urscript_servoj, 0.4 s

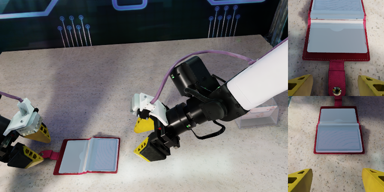R joints 38 95 37 10 -38 -35, 221 0 58, 3 82 -58, 100 -4 -1, 60. L joints 11 102 49 -50 44 109, 241 235 29, -4 -71 -71, -100 5 1, 56. Camera -125 -4 495, 75 -3 -66, -7 -100 -4
servoj([0.6558, 1.6506, 0.6461, 0.1730, -0.6665, -0.6027]) # right
rq_move(94) # right
servoj([0.1945, 1.7883, 0.8490, -0.8678, 0.7620, 1.8957]) # left
rq_move(107) # left

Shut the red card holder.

servoj([0.2019, 1.8146, 0.8442, -0.8450, 0.7496, 1.9154]) # left
rq_move(170) # left
